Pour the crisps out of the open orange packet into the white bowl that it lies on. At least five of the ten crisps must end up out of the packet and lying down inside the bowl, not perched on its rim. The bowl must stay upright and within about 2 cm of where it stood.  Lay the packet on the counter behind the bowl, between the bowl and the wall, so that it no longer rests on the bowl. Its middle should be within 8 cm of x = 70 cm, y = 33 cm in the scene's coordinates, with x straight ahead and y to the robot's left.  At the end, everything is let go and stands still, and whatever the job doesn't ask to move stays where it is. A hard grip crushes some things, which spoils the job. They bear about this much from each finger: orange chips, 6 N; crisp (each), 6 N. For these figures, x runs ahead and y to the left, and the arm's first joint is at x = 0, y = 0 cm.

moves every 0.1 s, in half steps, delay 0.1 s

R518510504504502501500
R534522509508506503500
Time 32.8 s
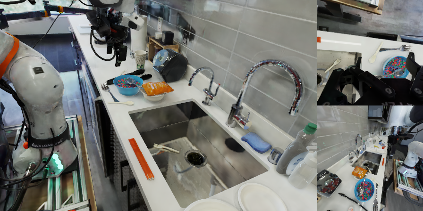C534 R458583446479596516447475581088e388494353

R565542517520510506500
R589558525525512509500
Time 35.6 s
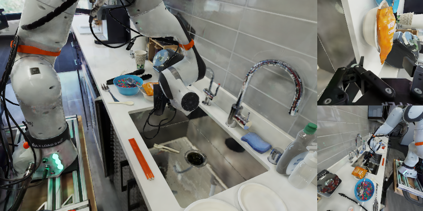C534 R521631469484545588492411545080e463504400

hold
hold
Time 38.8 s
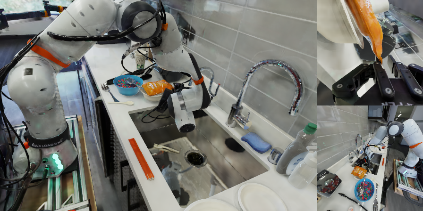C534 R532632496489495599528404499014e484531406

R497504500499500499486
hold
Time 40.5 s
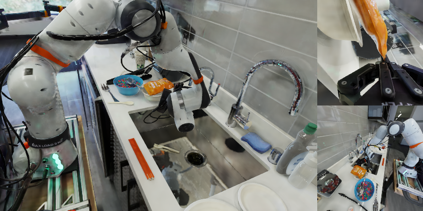C534 R534628496495494600513401494003e482528406

R509380458517540438497
R506378458517536435497
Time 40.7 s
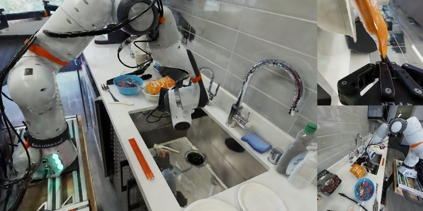C534 R536624494501492600501400492002e480525405

R505380459515532432497
R496386462512526432497
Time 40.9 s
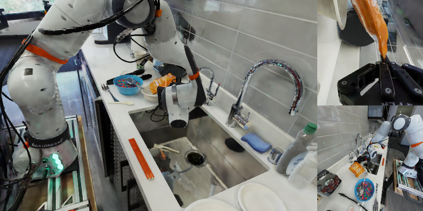C534 R537616492508487599478403490002e477520403

R490392465510522431497
R465400467509520432497
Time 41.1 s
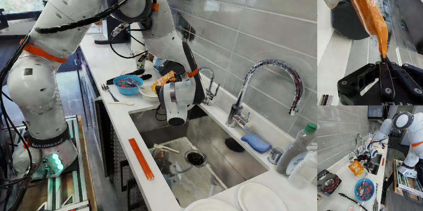C534 R537610491511485598460409490002e475516402

R446406468506518432497
R431418473505516439497
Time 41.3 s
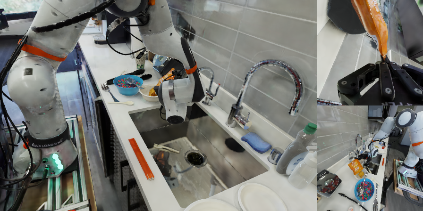C534 R535606490511483598448415491002e473514401

R425424478505516445497
R435436483505514459497
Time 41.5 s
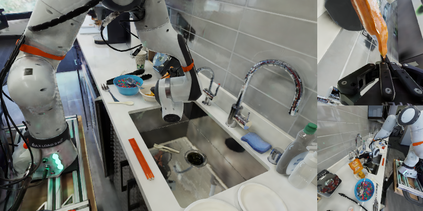C534 R531602488511482598435425493002e470510400

R446444485504512468497
R468454487506508480497
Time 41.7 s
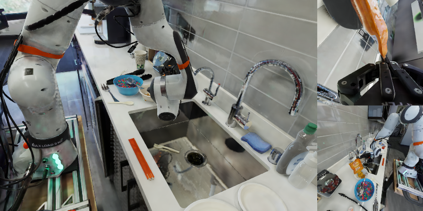C534 R525600488511481598425434496002e467507399

R482460487507506490497
R492464489507504496498
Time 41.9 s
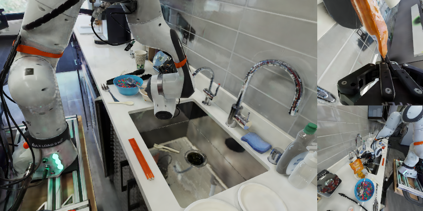C534 R524599488511481598423436497002e466506399

R496468490509504497498
R496468490507504499498
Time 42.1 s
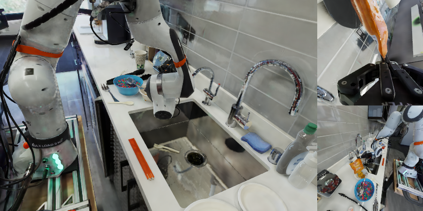C534 R523599487511481598423437497002e465506398

R496468493507504499498
R496474493506502500498
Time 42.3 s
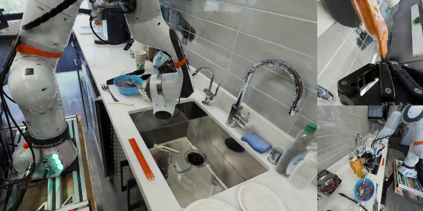C534 R523597487512480597422437497002e465505398

R496480496
R497490497
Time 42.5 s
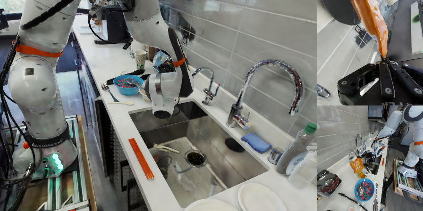C534 R523596487512479597422437496002e464504398

hold
hold
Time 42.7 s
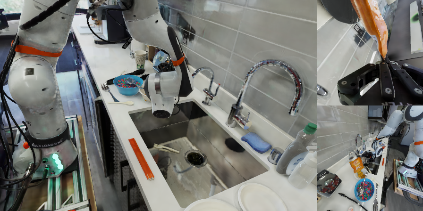C534 R523594486513478597422437496002e463504397

hold
hold
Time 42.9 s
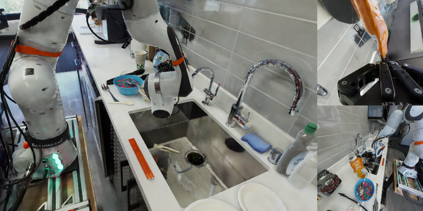C534 R523594486513478597422437496002e463504397

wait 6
R513494507497504508498
R523486511493508518498
R537482520487514532498
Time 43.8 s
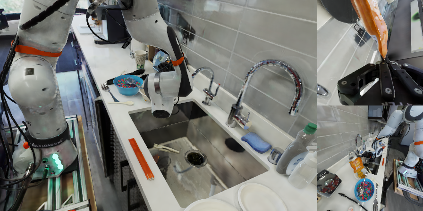C534 R524594486514478597424435497002e463503398

R542480529478518544498
R541488533476524552498
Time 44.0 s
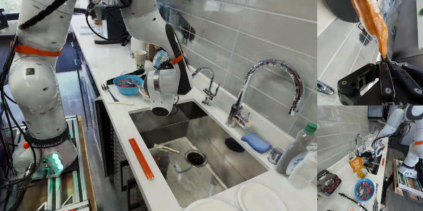C534 R528594488521484596432427503002e460501397

R538498533474526559498
R535518530474528562498
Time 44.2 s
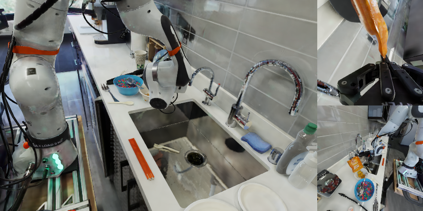C534 R532594491530493595443418512002e455498397

R537536529474530565498
R539550529475532563498
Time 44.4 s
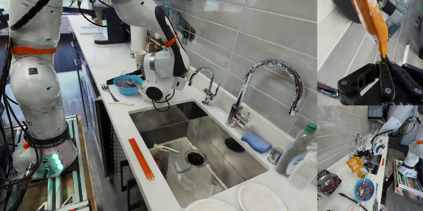C534 R534596492535502594455413519002e452497397

R542558531475534563498
R545564534477534562498
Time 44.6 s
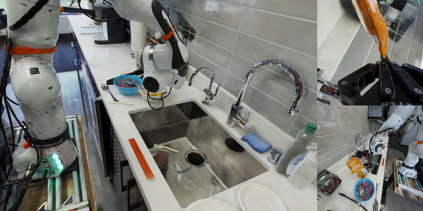C534 R537600494543517589476407529002e449496398

R549568536477536562498
R558576539477538562498
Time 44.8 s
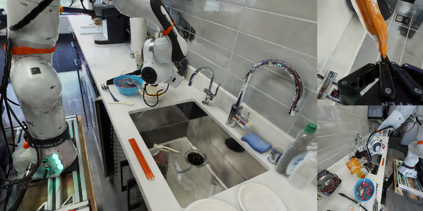C534 R539604496547528583494407535002e449496400

R562584540478542561498
R569596539480546556498
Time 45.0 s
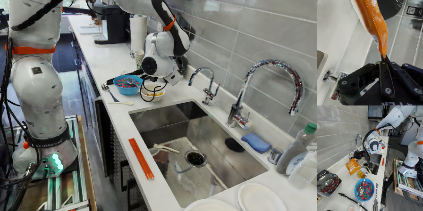C534 R542607497550537578508408539002e450498402

R570608537481550552498
R569612530484548541498
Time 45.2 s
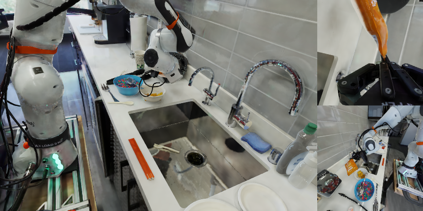C534 R546613500554550568530413540002e454503408

R566612522486546531498
R555600513489540517498e434610675
